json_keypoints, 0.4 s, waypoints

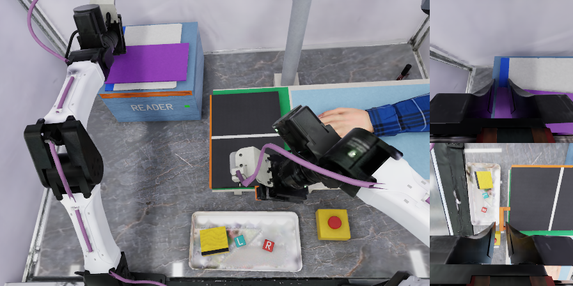R 196 -44 194, -3 58 -82, 100 7 1, 23. L 637 392 182, 88 18 -44, 13 -98 -15, 28. Camera -4 4 835, 43 11 -89, 6 -99 -10
{"right": {"points": [199.3, -112.9, 292.5, 174.3, -45.2, 194.2, 217.5, -42.3, 194.7]}, "left": {"points": [531.8, 370.5, 234.6, 640.3, 368.8, 178.0, 634.3, 415.7, 185.3]}}

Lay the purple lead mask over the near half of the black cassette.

{"right": {"points": [199.7, -113.3, 292.0, 173.8, -45.2, 194.1, 217.8, -42.4, 194.3]}, "left": {"points": [526.1, 371.0, 234.1, 633.7, 369.3, 175.9, 627.8, 416.1, 183.1]}}
